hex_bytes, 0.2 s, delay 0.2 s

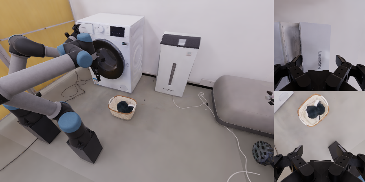R -295 520 713, 3 100 2, 49 1 -87, 85. L -561 350 1310, 32 -33 89, -11 -94 -31, 85. Camera 1142, 0 68 73, 100 0 0

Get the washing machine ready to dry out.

800800800800800800005805832776800800800002
